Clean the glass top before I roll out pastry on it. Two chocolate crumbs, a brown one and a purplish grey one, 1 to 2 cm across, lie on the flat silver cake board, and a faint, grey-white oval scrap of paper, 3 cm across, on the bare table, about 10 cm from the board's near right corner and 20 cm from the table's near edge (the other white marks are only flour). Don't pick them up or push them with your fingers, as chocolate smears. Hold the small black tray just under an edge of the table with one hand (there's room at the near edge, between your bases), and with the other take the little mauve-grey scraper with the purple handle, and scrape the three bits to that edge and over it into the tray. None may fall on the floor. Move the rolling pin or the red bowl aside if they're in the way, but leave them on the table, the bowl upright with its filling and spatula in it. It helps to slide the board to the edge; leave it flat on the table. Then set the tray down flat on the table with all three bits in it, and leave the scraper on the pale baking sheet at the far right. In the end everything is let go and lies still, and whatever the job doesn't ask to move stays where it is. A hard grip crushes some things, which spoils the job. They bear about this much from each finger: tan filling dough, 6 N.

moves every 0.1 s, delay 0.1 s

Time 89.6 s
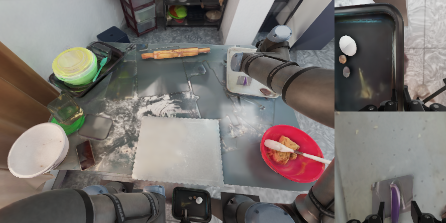C562 R617675406512596523592498461039 L511708222502598518491518402012

hold
hold
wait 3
L501497501
L503487501
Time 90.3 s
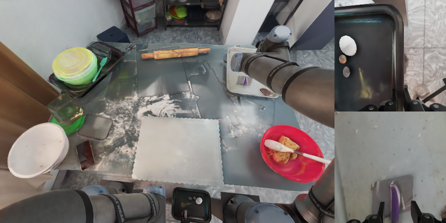C562 R617675406512597523592498461039 L511708221501598518491518402012

L505474501
L507458500
L506444500
L503434499
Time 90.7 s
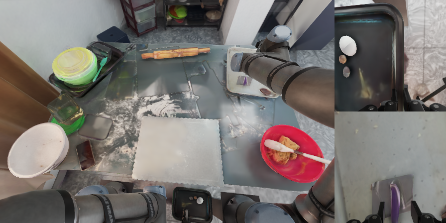C562 R617675406512597523592498461039 L511703222501598518491518402012

L499431499
L495436499
L494448499
L495465499
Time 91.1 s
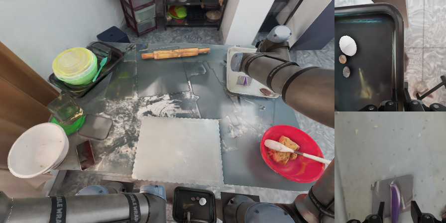C562 R617675406512597523592498461039 L512688222501598518491518402012

L496478499
L498488499
L499494499
L500497499
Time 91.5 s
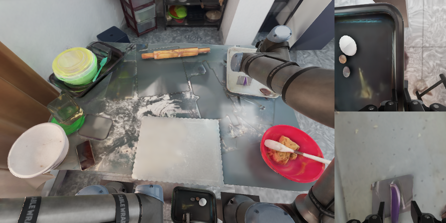C562 R617675406512597523592498461039 L511682222501598518491518402012

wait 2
L501499501
L502500506
L505500514499501501490
L508501524
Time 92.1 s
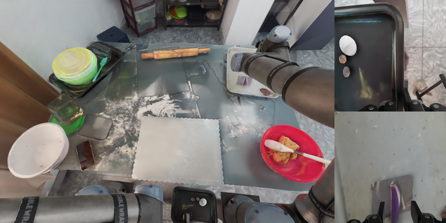C562 R617675406512597523592498461039 L511681222501598518491518402012

L510501534498501502490
L513502545497500502490
L513502556497500502490
L513503566496500502490
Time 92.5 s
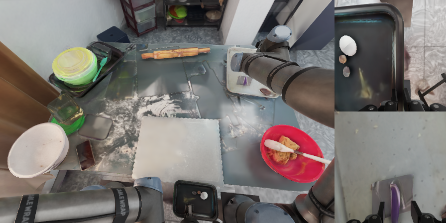C562 R617675406512597523592498461039 L513681229500599517490516402012

L510503577496500502490
L506503586496501501490
L501503595496501501490
L493503602496501500490
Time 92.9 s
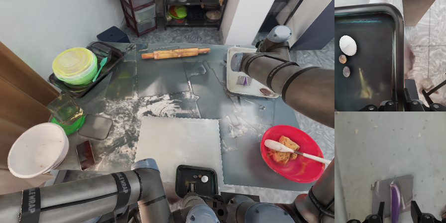C562 R617675406512597523592498461039 L515681247499599513490513401012

L485503609496501500490
L475503613496501499490
L464503616496501499490
L453503617497501498490
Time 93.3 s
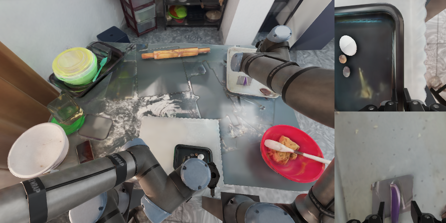C562 R617675406512597523592498461039 L513682272499599510489510401012

L441503617498501498490
L451502588
L442502585
L433502582500501498490
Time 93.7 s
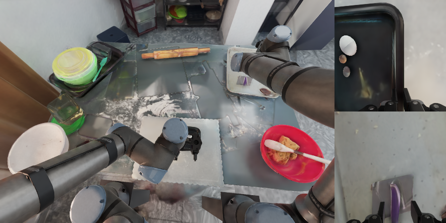C562 R617675406512597523592498461039 L501682299500600508489508401012

L419502585
L406502585501501497490
L423501565
L417501559502501498490
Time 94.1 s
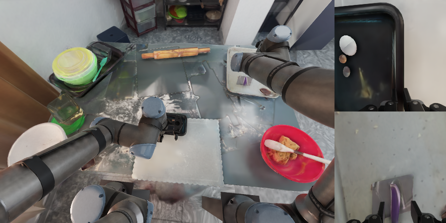C562 R617675406512597523592498461039 L483682318502600508488508401012

L410501553502501498490
L400501550503501498490
L391501546504501499490
L388501539504501499490
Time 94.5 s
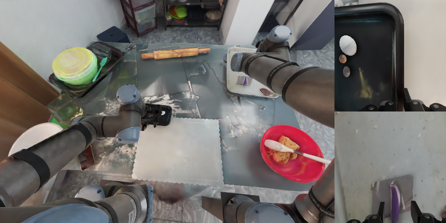C562 R617675406512597523592498461039 L462682332504599510487510401012

L389501530504501500490
L393501521504501500490
L400501514504501501490
L409501507504501501490
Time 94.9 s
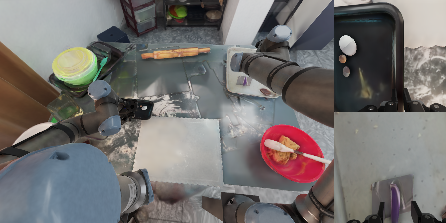C562 R617675406512597523592498461039 L435682340504599513487514402012

L420501503504501501490
L433501500503500501490
L446501498
L461501498
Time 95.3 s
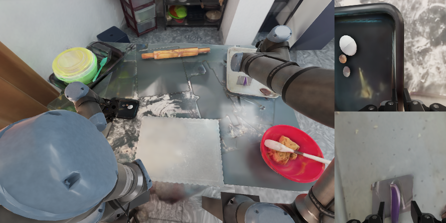C562 R617675406512597523592498461039 L415682341503599516486517402012

L475501498
L486501499
L493501499
L497502500
